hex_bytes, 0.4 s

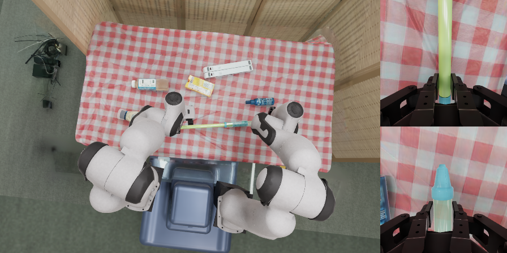R 433 1319 194, 1 100 0, 6 -1 -100, 25. L -48 1319 169, 2 97 -23, 6 -23 -97, 16. Camera 1376, 1 99 13, 100 -1 0

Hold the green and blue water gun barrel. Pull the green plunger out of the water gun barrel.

8DB81384B80180380CFF08527D184C805803809FFF
